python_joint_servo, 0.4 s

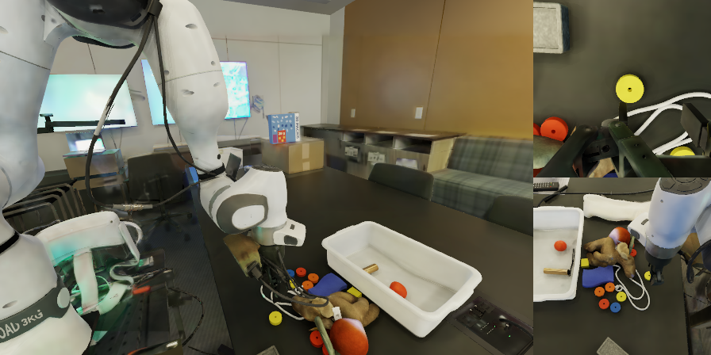R joints -3 28 2 -141 -8 168 2, 457 -1 81, -3 -1 -100, -7 100 0, 50. Camera 277 -432 553, 38 88 -30, 91 -41 -5
arm.servo_j([-0.060, 0.487, 0.032, -2.459, -0.148, 2.937, 0.033])
arm.gripper.move(0.050)

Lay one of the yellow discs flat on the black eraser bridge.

arm.servo_j([-0.122, 0.522, 0.044, -2.462, -0.198, 3.000, -0.084])
